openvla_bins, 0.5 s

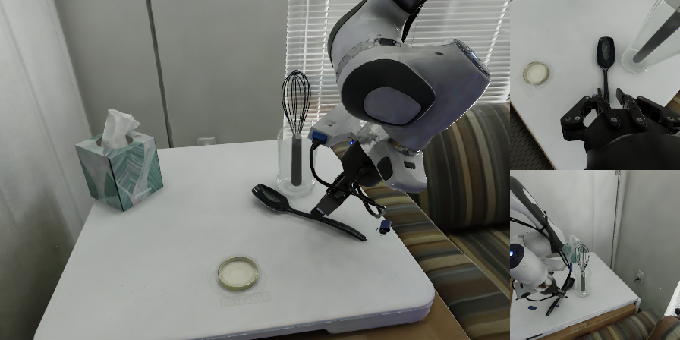R 130 70 650, -40 61 68, 55 -44 71, 40. Camera 432, -1 -86 -51

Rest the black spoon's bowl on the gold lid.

124 142 138 128 128 128 117
